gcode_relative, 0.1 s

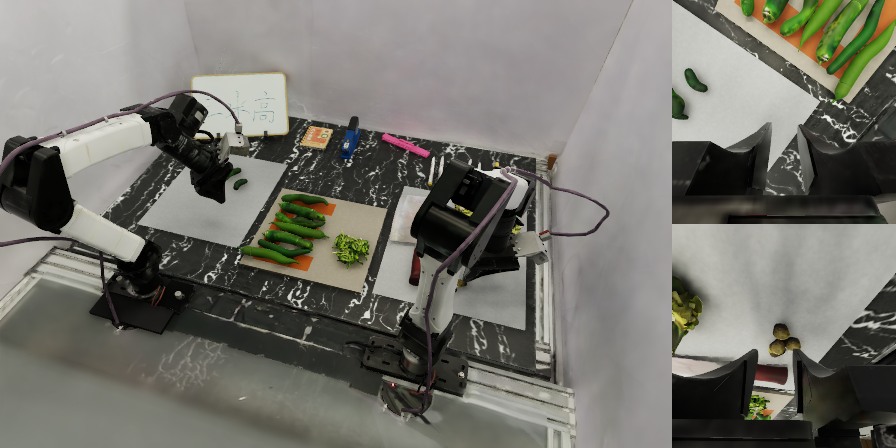R 231 -379 52, 4 -7 -100, -96 -28 -2, 40. L 227 210 130, 32 -47 -82, -82 -57 0, 28. Camera -427 -285 829, 66 21 -72, 30 -95 -1

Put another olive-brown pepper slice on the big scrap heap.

T1 G91 G1 X0.2 Y-0.5 Z0.2 A0.1 B-0.2 C0.0 S40.4
T2 G91 G1 X0.0 Y0.0 Z0.0 A0.0 B0.0 C0.0 S27.7
